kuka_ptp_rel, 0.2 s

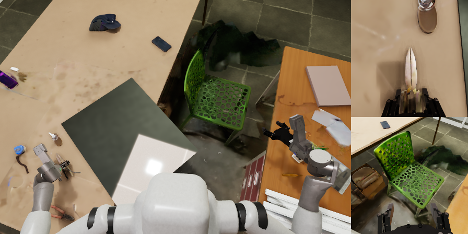R joints -40 48 64 -118 36 49 52, 368 -451 267, 77 29 -56, 36 -93 1, 70. L joints 58 60 -41 -102 -105 43 38, 265 609 17, 33 24 -91, 60 -80 0, 40. Camera 20 -2 1192, 40 -1 -91, -3 -100 0

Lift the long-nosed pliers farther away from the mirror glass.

L: PTP_REL {A1 0.24, A2 -0.45, A3 -1.72, A4 -0.78, A5 -0.88, A6 1.45, A7 1.14}
L: GRIP(0.0)
